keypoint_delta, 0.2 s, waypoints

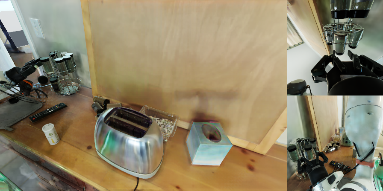R -553 316 740, 81 -43 40, -45 -2 89, 55. Camera 536, 3 57 82, 100 -5 0

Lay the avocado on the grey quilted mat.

R470476473516515498486526538
